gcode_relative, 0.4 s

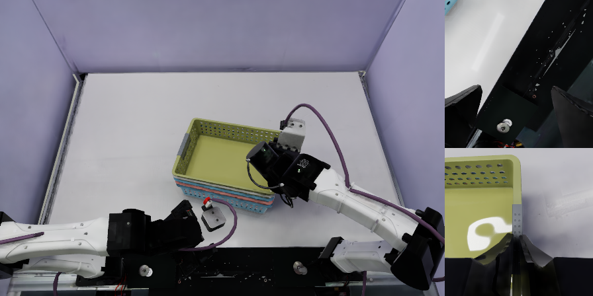R 255 -164 188, 77 -21 -60, -26 -97 1, 9. L 45 77 142, 28 -49 -82, -85 -52 2, 85. Camera -156 8 963, 51 -1 -86, -2 -100 1

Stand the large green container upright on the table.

T1 G91 G1 X1.9 Y4.0 Z32.1 A2.7 B-0.8 C0.0 S0.0
